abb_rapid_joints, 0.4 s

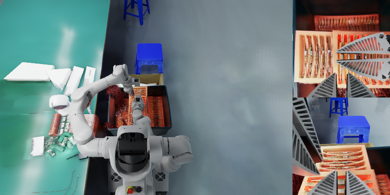R joints -65 8 -32 -122 10 -54 -41, 516 -6 -84, 80 -1 -60, -1 -100 -1, 16. L joints -21 30 80 -92 -2 57 -76, 521 39 -43, -3 -19 -98, -100 2 2, 19. Camera -178 -40 1203, 48 -2 -88, -2 -100 2
T_ROB_R: MoveAbsJ [-65.1,7.6,-31.6,-122.1,9.8,-53.7,-40.6], vmax, fine, tool0;
T_ROB_R: g_MoveTo 15.7;
T_ROB_L: MoveAbsJ [-21.4,30.5,79.5,-91.6,-2.4,57.4,-76.4], vmax, fine, tool0;
T_ROB_L: g_MoveTo 19.1;

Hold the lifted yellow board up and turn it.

T_ROB_R: MoveAbsJ [-65.1,7.5,-31.6,-122.1,9.8,-53.7,-40.5], vmax, fine, tool0;
T_ROB_R: g_MoveTo 5.3;
T_ROB_L: g_MoveTo 19.7;
